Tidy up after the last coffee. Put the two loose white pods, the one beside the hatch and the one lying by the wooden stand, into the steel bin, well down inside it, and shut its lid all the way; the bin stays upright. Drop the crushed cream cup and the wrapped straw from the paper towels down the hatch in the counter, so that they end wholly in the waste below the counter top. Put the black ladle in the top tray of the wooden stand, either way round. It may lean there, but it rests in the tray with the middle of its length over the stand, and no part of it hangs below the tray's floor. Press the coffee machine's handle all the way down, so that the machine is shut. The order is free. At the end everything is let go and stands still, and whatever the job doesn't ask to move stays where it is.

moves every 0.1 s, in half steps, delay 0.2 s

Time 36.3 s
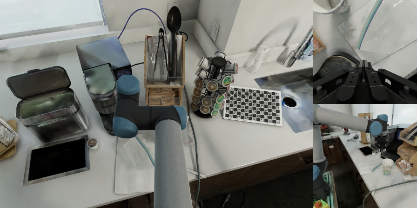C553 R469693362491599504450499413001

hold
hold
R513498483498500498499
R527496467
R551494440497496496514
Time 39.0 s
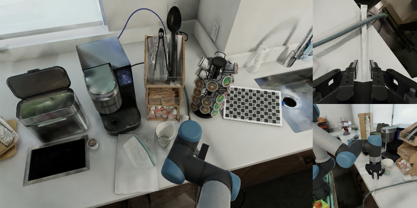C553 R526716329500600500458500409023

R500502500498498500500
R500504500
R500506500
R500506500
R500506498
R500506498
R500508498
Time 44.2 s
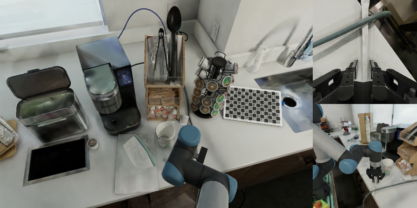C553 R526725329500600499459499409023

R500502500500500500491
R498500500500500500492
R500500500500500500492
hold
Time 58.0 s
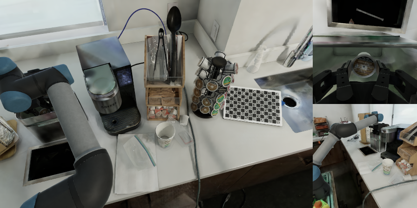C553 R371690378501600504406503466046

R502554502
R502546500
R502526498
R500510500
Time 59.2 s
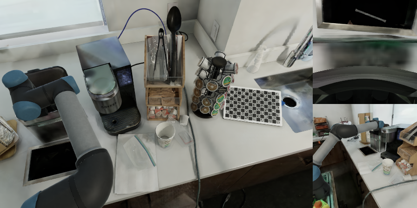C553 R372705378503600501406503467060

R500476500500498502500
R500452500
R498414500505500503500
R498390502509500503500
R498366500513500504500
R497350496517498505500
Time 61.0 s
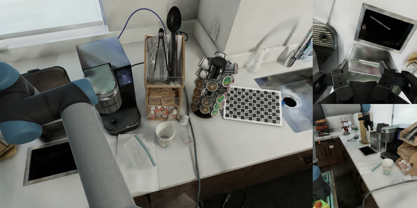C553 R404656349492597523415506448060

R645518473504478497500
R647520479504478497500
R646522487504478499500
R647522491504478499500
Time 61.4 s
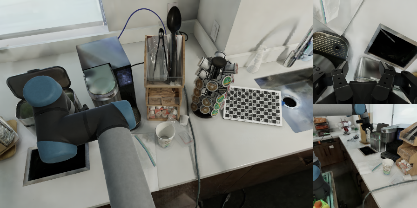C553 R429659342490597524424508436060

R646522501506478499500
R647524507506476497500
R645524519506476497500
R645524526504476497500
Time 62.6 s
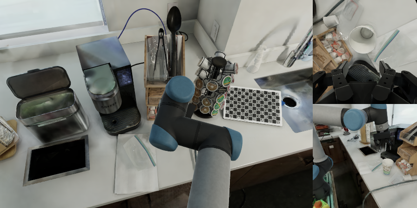C553 R506672358484596525458516411060

R619542567502478500500
R607556567502480498500
R576574562502486498500
R554580556502490498500
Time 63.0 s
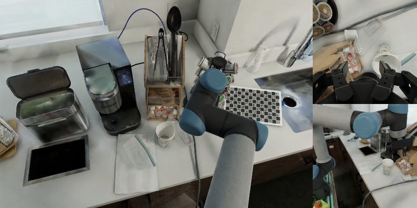C553 R528678370481595524471518406060

R522592547
R511596543
R496598537
R490598534
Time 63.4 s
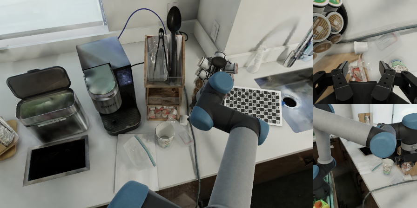C553 R537692379481595524477519405060

R486582527
R489566518
R493534509
R494518503
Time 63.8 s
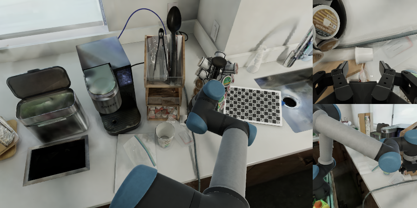C553 R536707385481595524477519405060

R498506498
R498506498
R498504498
hold
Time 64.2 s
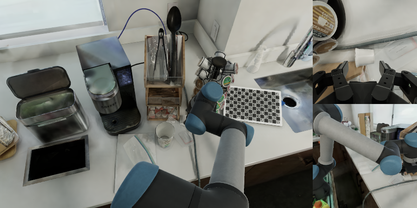C553 R535711386481595524477519405060

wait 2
R498510500500496498505
R498516502500492498505
R496522503499492496505
R497522505
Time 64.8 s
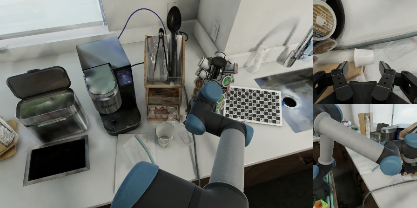C553 R535712386481595523478519404062

R497522505
R497522507
R497520505
R495520505
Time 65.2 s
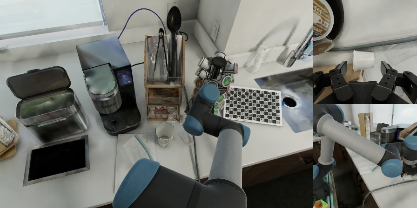C553 R534716387482596523481519404065

R495522505
R495522505
R497520505
R496516503
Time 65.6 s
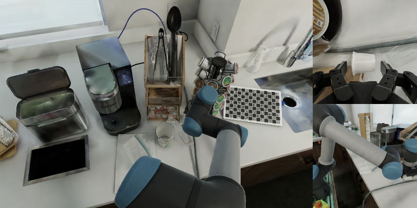C553 R534719388482596523481519404065

R498510502500500500460
R498504500500500500460
R500500500500500500460
R500500500500500500460
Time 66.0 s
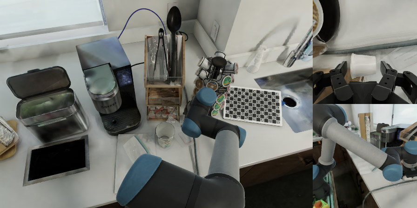C553 R533722388482596523481519404057

R500500500500500500464
R500500500500500500464
R500500500500500500464
hold
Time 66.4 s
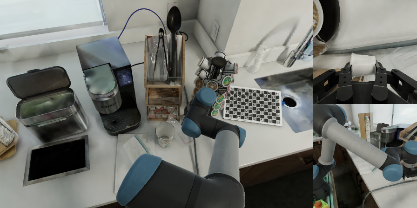C553 R533722388482596523481519404036

R509482492
R518464487
R526438477
R530424474
R534394462
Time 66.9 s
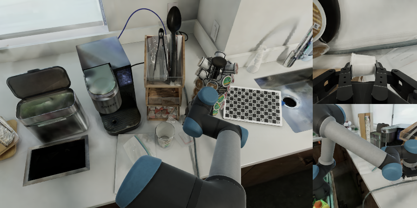C553 R535719387481596522481518404036

R538376451
R517362432502508500490
R497364421502514502490
R459376414500520502490
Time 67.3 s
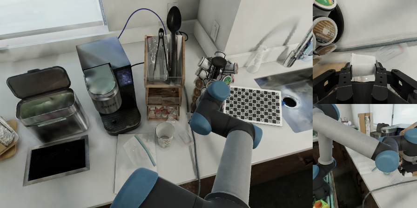C553 R540705381481596521481518404036

R438388411500522502490
R403412419498524502490
R384430431498524502490
R364450444498524502490
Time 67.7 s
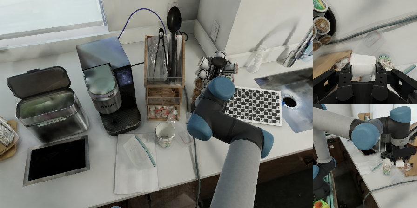C553 R532682364483596523469517407036

R359458447498524502490
R357464450498522502490
R357464450498522502490
R356464452498522502490
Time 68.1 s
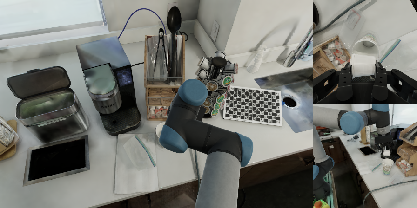C553 R509673354485596524455515412036

R356462454498524502490
R355462462498522502490
R354464468498522502490
R350462479500522502490
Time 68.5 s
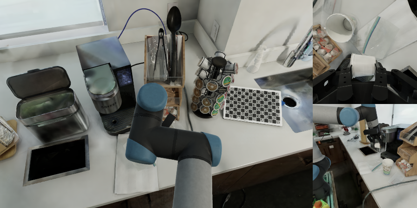C553 R486669347486596524444513418036

R349464486498524502490
R349464498498524502490
R351466506499524504490
R351466516499522504490
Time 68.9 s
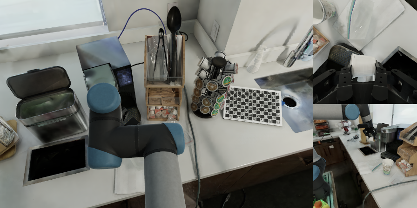C553 R456662342489596525431510428036

R351468520498522502490
R350468526498522502490
R350470526498524502490
R351472532499524504490
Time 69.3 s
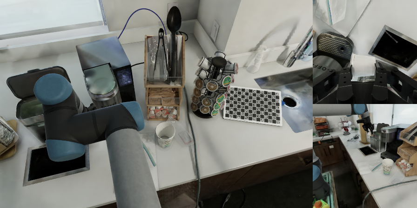C553 R432657344490596525423508437036

R354476536496522503490
R359486553496522503490
R363496566496522503490
R373508585498524502490
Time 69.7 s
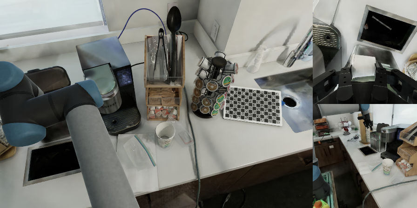C553 R402652351492597525413506450036

R380514592498524502490
R408538587496518501490
R428554577494512501490
R461560554492506499490
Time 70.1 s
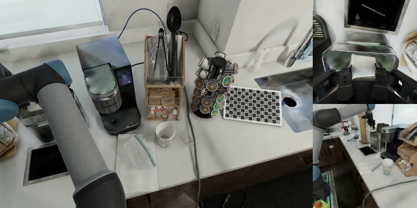C553 R379654366495597524407504463036

R478554538491504497490
R495530515
R499512508
hold
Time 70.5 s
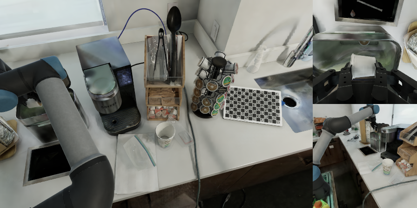C553 R372664375497598519406503467036

hold
R502496502
R502496502
hold
R499518508494500499490
R498538513487498498490
R498572514483500497490
R500590510483500495490
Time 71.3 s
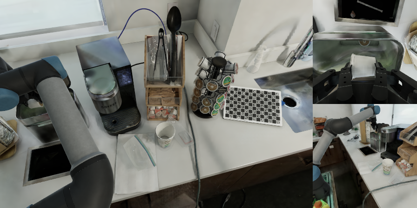C553 R372667376497599517406503467036

R503604506485500495490
R503606504485500495490
R504600501489500496490
R502596502491500497490
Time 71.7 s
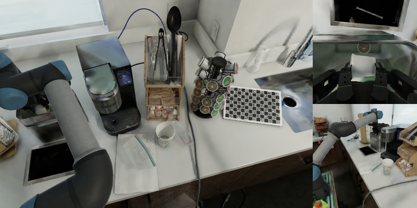C553 R372682378500600507406502466036

R504580501493500497490
R502564502
R502546502
R502542500
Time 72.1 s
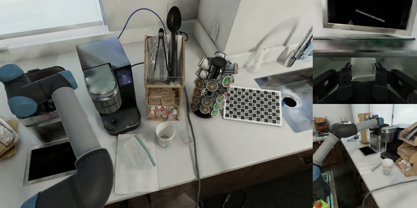C553 R372698378502600502406502466036

R502524500
R502510500
R502498502500500500520
R502498502500500500520
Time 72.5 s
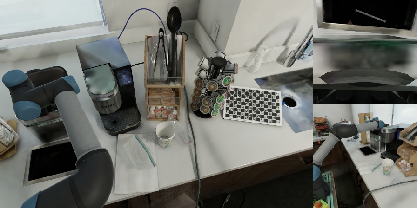C553 R372704378502600501406503467036

R502496502500500500520
R500500500500500500515
hold
hold
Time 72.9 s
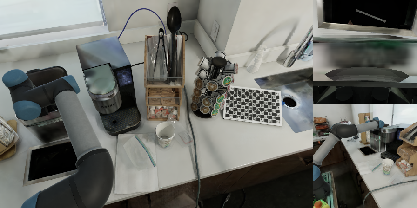C553 R372704378502600501406503467054

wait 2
R500474500
R498450500502500502500
R498410500507500503505
R496390499509500503505
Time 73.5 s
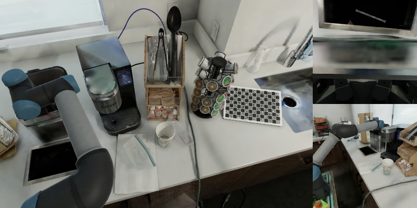C553 R372702378502600501406503467056

R495358497513500504508
R493344495517500507500
R495342485526496508507
R494340477532492507500
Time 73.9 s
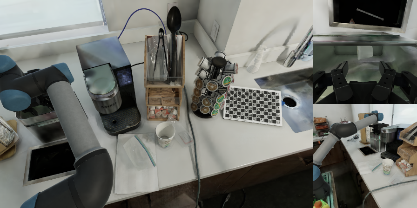C553 R372682378500600507406503467062

R495370481534470496506
R492398491534452488500
R492432501531438478500
R490440504530438476500
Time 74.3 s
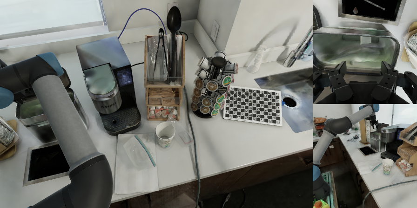C553 R371659376497597522408506462067

R489452508528438475500
R490456510530438476500
R488464514528440477500
R489468516530438476500
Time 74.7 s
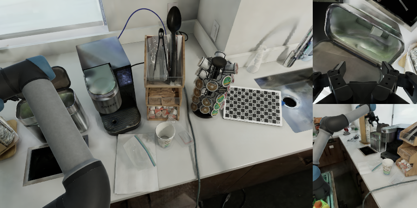C553 R370649378499591541435530431069

R485478521528438475500
R484484525530438474500
R481492530528440477500
R481498532528440477500
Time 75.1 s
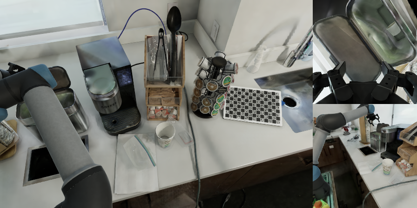C553 R368645382493583555471551419069

R481504534526444477505
R484506535525448479505
R483520542518462485505
R484534545512474490500
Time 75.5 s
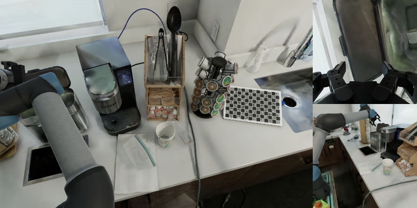C553 R364646388482574565509566426072

R483544544505490495500
R486542539
R492526524
R496514513
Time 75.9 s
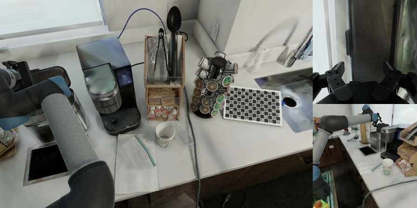C553 R361651395477571567523571433074

R498504502
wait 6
R505502485
R509504472
R515500459500498500495
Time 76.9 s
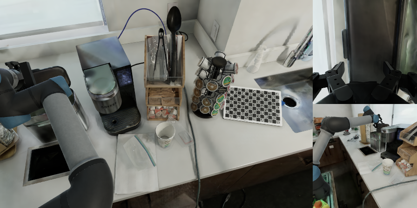C553 R361654397477571567523571433074

R514492455500498502495
R517484446500498502480
R516486442500500500484
R518484438506500501469
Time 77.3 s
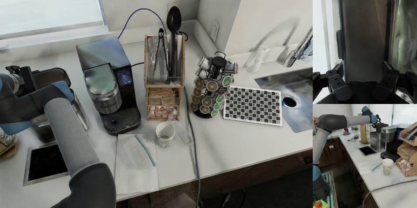C553 R363654391476571567523571433069

R519486436511500504483
R520494438522500508482
R520502440530500509491
R517514446532500511500
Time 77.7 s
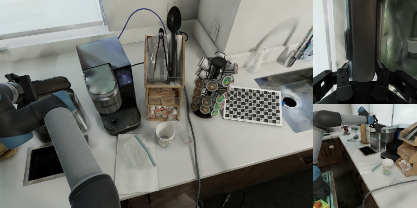C553 R366653381475567570522574436041

R514518453530500509500
R510522464524498508500
R509522470519500507500
R509522472515500505500
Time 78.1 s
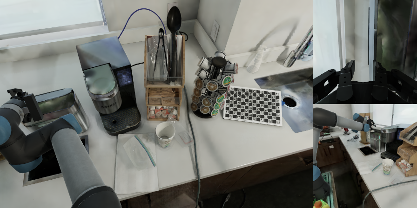C553 R369657373472552581517585451036

R509524470513500504500
R508520466507498503500
R510514464
R512506461
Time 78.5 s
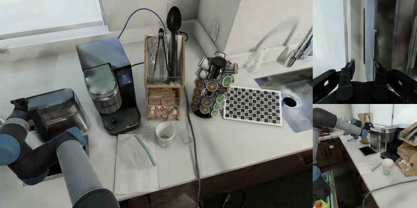C553 R371661369470543585514590460036

R511502459
R507498472
R504494485
R501490494
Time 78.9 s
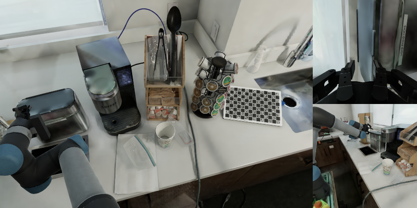C553 R373664363469543585514590459036

R499492494
R499494496
hold
hold
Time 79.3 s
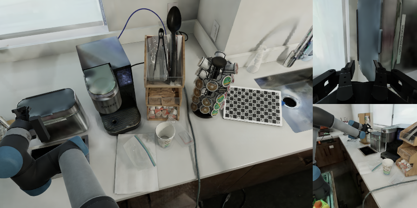C553 R373663362469543585514590460036

hold
R505490483493500497510
R512482463487500494510
R520460442476500490527
R525446435467500487518
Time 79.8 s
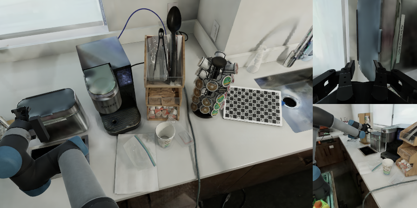C553 R374662360470545584515589458040

R528432436465500488532
R527432443468500489520
R519444456476500492522
R515454467481500493511
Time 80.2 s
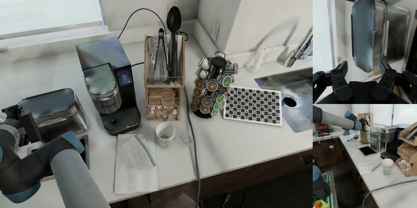C553 R378653349474562574521578441068

R507476484489500498507
R503488495
hold
hold
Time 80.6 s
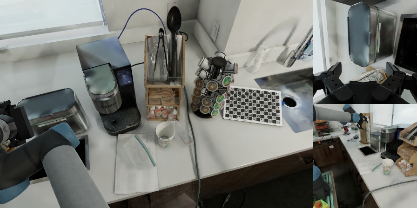C553 R381647343476571566524570433085

hold
hold
hold
hold
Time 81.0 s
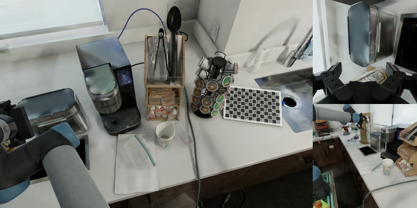C553 R381646343476571566524571433085

hold
hold
hold
hold
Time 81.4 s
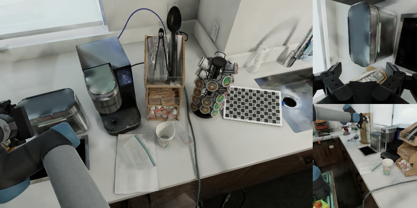C553 R381646344476571566524571433085

hold
hold
hold
